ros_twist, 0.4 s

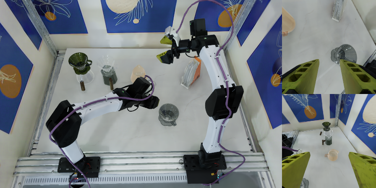R 452 -96 329, 22 90 -38, 97 -24 -1, 92. L 284 -57 137, 34 -55 -76, -52 -79 34, 47. Camera -170 3 967, 51 -1 -86, -2 -100 -1

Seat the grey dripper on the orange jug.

right_twist: {linear: {x: -0.003, y: 0.000, z: 0.004}, angular: {x: 0.00, y: 0.00, z: 0.00}}
right_gripper: {position: 0.093}
left_twist: {linear: {x: -0.014, y: -0.023, z: 0.003}, angular: {x: -0.02, y: 0.10, z: -0.07}}
left_gripper: {position: 0.048}
